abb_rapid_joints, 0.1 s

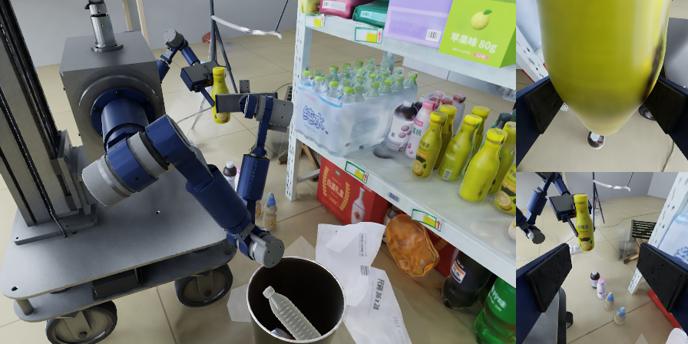R joints -63 90 67 -130 53 86 -14, 334 45 595, 27 90 -34, 96 -29 1, 65. L joints -95 -64 59 -123 -95 109 45, 348 348 475, 24 -83 -50, -96 -28 0, 68. Camera 6 -865 998, 31 76 -56, 93 -38 0
T_ROB_R: MoveAbsJ [-63.2,89.6,66.8,-129.8,52.8,86.2,-14.4], vmax, fine, tool0;
T_ROB_R: g_MoveTo 65.3;
T_ROB_L: MoveAbsJ [-95.3,-64.2,59.4,-122.9,-95.3,109.2,45.2], vmax, fine, tool0;
T_ROB_L: g_MoveTo 68.2;

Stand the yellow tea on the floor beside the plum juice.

T_ROB_R: g_MoveTo 65.9;
T_ROB_L: MoveAbsJ [-94.5,-65.0,59.4,-116.8,-93.7,106.9,51.4], vmax, fine, tool0;
T_ROB_L: g_MoveTo 27.2;
